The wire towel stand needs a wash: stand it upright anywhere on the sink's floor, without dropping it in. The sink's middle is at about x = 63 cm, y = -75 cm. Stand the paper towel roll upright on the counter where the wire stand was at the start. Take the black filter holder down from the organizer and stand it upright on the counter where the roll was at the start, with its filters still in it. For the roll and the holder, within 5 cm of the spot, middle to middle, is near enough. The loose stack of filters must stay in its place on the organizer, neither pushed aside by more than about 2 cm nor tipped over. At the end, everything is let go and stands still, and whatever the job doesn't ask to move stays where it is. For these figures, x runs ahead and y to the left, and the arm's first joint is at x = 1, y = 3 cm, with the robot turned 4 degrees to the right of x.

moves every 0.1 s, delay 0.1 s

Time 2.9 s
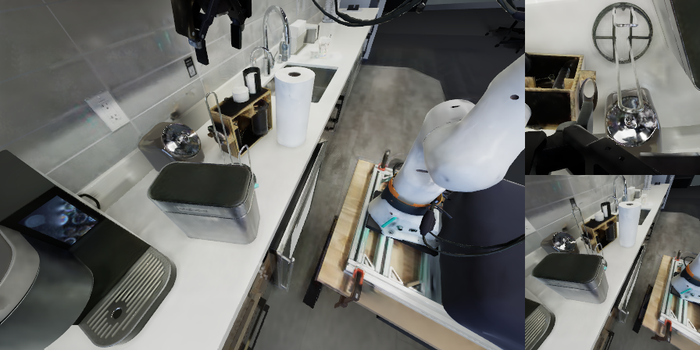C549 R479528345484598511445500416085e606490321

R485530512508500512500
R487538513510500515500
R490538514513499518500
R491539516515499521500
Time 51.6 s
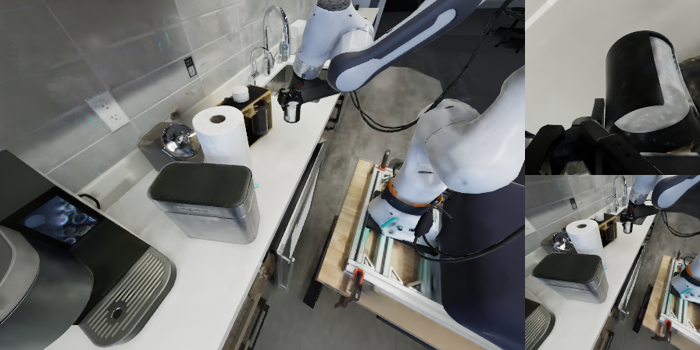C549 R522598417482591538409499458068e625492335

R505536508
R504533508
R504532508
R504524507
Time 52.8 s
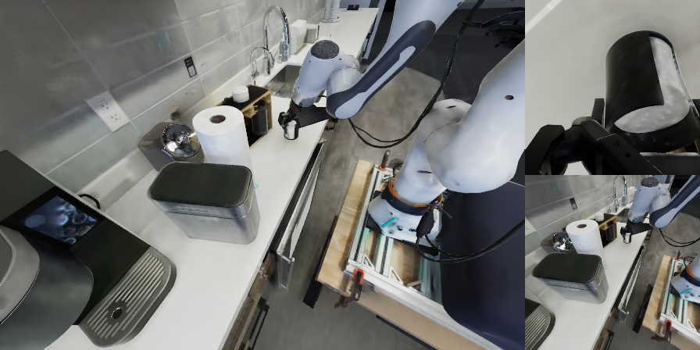C549 R523619418483591538409500458068e606491340

R504508506
R503508506
R503506506
R503504506
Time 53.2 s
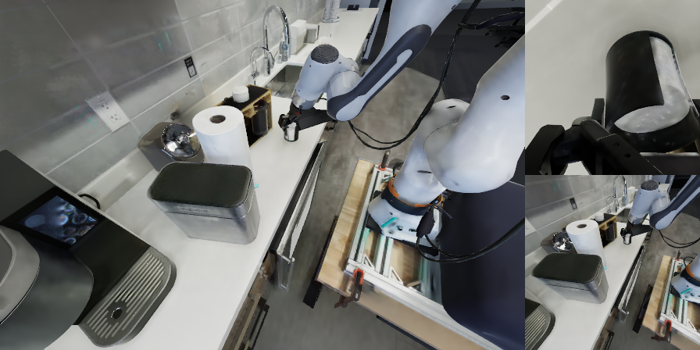C549 R523621418483591538409500458068e604491341

R503501506
R503500506
R503500506501502500517
R503500506501502500517
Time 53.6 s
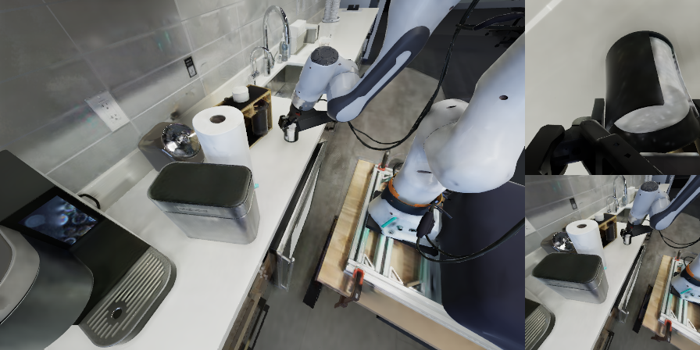C549 R523621418482591538409500459068e604491341

R502500506501502500517
R501500504500501500514
R500500502
hold
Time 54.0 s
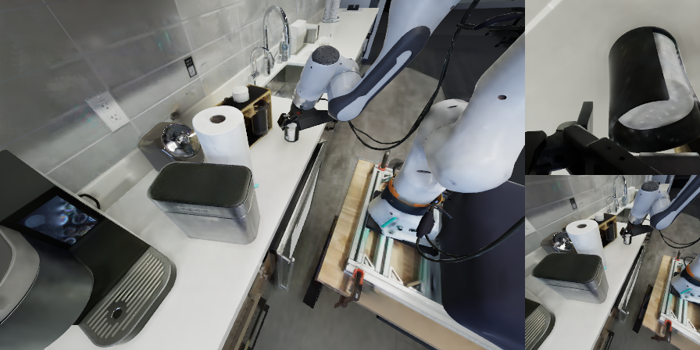C549 R524621420483591539408500460085e604491341

hold
hold
hold
hold
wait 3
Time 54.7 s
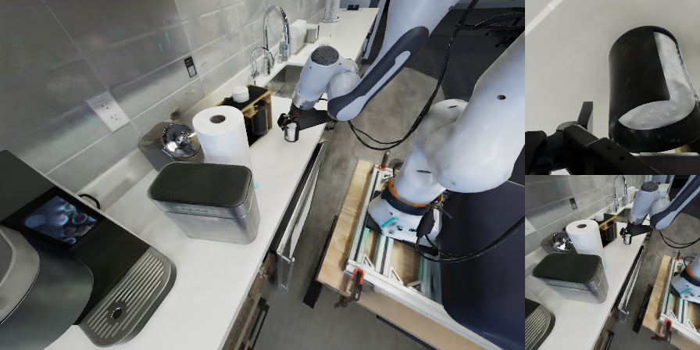C549 R524621420483591539408500460085e603491341

hold
hold
R500495499
R500491498
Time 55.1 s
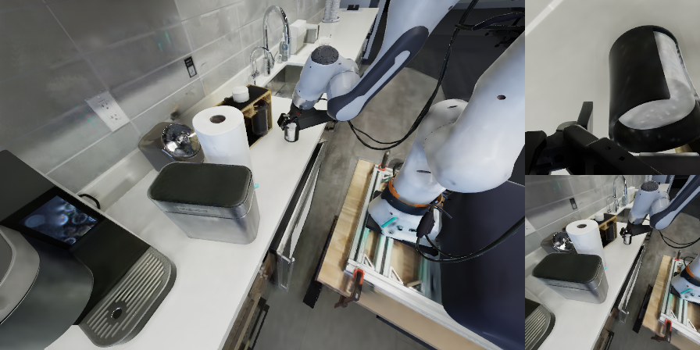C549 R524621420483591538408500460085e603491341

R501485497
R502479496
R504473494
R505469493
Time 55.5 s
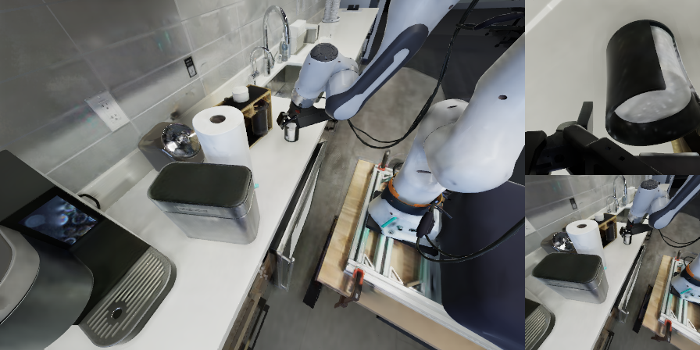C549 R523618420483591538409500460085e607491340

R506459491
R507451489
R508439486
R509430484
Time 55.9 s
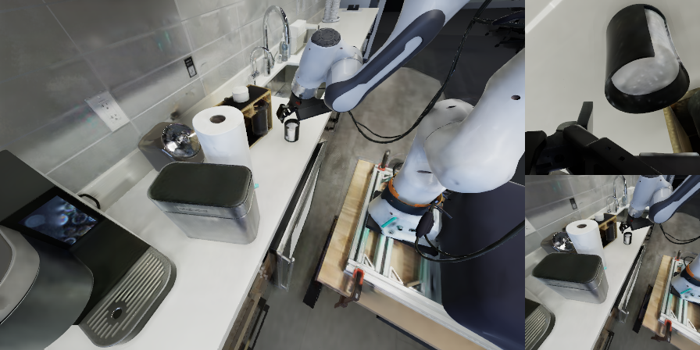C549 R523608420483591538408500460085e616491337

R509445486
R509464489
R508484492
R507496494
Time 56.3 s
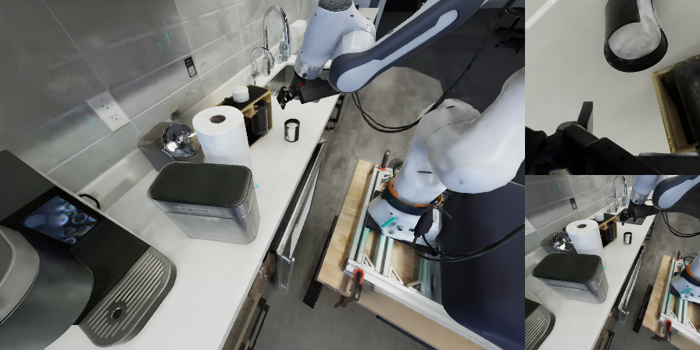C549 R524594418482590539408499460085e628493333

R505501494
R503501495
R502500497
R501498499
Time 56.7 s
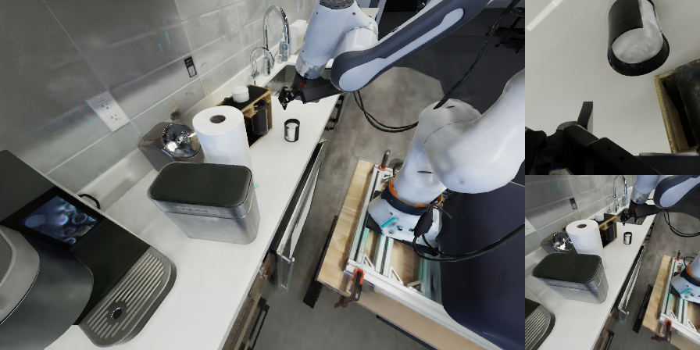C549 R525595416483591538409500460085e629493332

R501498500
hold
hold
hold
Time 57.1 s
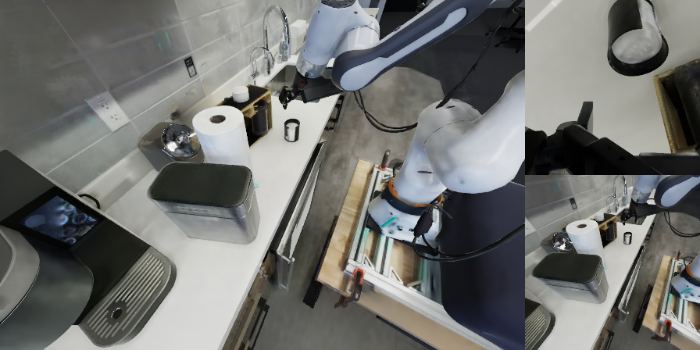C549 R525594416483591538408500460085e630494332

hold
hold
hold
hold
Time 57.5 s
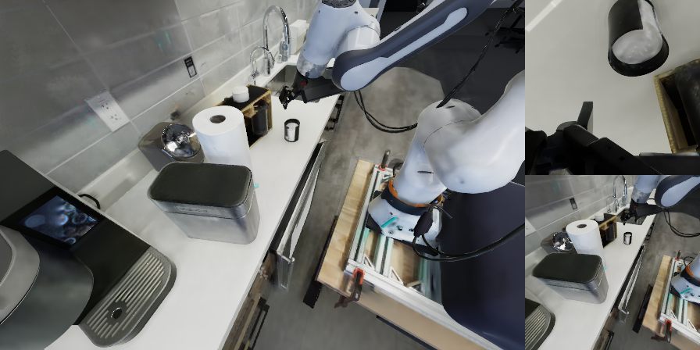C549 R525594416483591538408499460085e630494332

hold
hold
hold
hold
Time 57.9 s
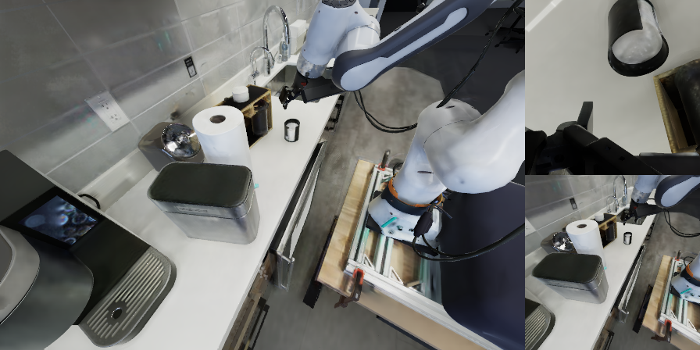C549 R525594416483591538408499460085e630494332

hold
hold
hold
hold
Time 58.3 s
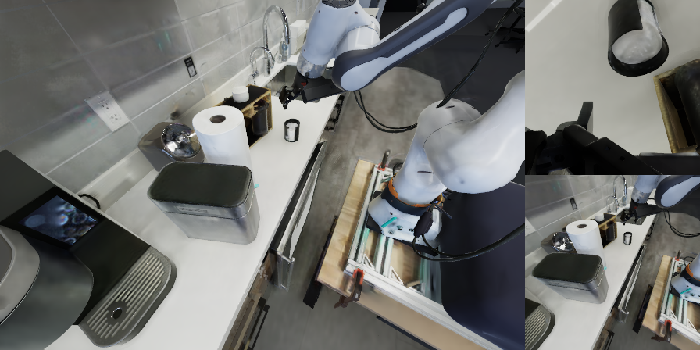C549 R525594416483591538408499460085e630494332

done
